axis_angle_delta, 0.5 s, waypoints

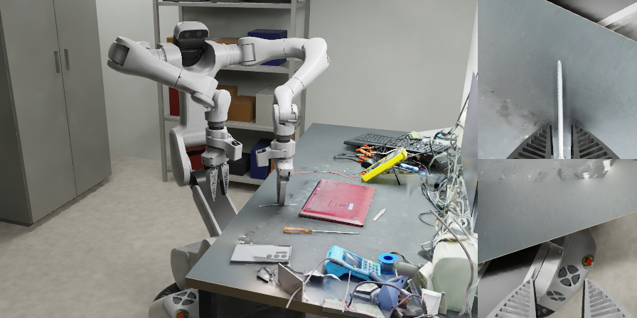R 164 -93 96, 1 0 -100, 42 -91 0, 52. L 168 159 17, 0 0 -100, -93 37 0, 21. Base. Camera 1627 -753 810, -84 42 -34, 45 89 0

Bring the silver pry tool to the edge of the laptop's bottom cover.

right position: 0.0 0.0 0.0; rotation: -0.44 -0.28 0.85 0.1; gripper: 5.2
left position: 0.7 -0.5 4.6; rotation: -0.62 -0.75 -0.23 10.2; gripper: 2.2
base: 0.0 0.0 0.0
